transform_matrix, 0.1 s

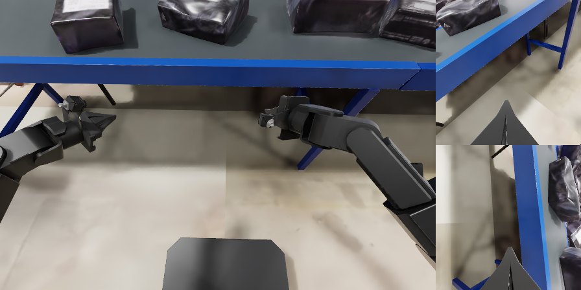R 564 -102 58, 70 49 -52, 63 -9 77, 0. L 535 325 56, 75 -52 -41, -64 -72 -27, 0. Base. Camera 217 26 469, 50 2 -87, 2 -100 -1
right matrix: -0.329 0.633 0.700 0.564 0.869 -0.086 0.487 -0.102 0.369 0.769 -0.522 0.058; gripper: 0.000
left matrix: 0.153 -0.639 0.754 0.535 -0.465 -0.720 -0.515 0.325 0.872 -0.272 -0.407 0.056; gripper: 0.000
base: 0.000 0.000 0.000

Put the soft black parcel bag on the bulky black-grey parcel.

right matrix: -0.439 0.619 0.651 0.560 0.848 0.045 0.528 -0.083 0.298 0.784 -0.545 0.069
left matrix: 0.113 -0.687 0.718 0.527 -0.480 -0.671 -0.566 0.332 0.870 -0.281 -0.405 0.062
